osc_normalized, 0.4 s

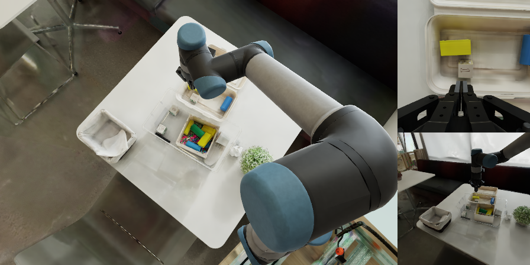R 588 -39 137, 1 1 -100, -92 -38 -1, 1. Camera 274 197 945, 19 -16 -97, -64 -77 0

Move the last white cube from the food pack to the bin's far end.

[-0.023, -0.010, -0.207, 0.000, 0.000, -0.026, 0.00]
